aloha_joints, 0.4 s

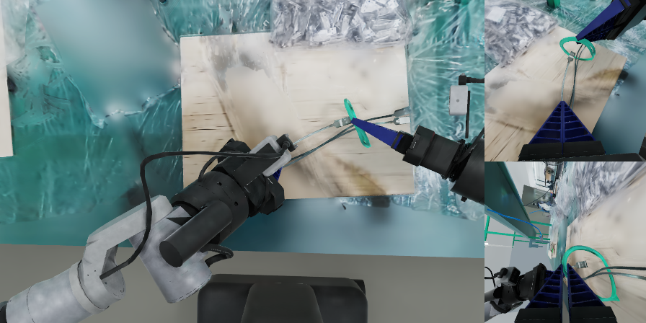R joints -18 -34 19 -58 -133 63 -130, 390 -129 83, 46 87 -17, 11 -25 -96, 9. L joints -20 34 -49 -113 18 49 75, 340 -11 55, 47 -54 -70, -76 -65 0, 2. Camera 303 -9 856, 3 8 -100, 2 -100 -8
[-0.351, 0.596, -0.860, -1.980, 0.310, 0.860, 1.309, 0.02, -0.315, -0.599, 0.325, -1.011, -2.325, 1.108, -2.263, 0.09]

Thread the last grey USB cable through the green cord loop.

[-0.456, 0.408, -0.890, -1.801, 0.264, 0.891, 1.303, 0.00, -0.315, -0.599, 0.325, -1.011, -2.325, 1.108, -2.263, 0.00]
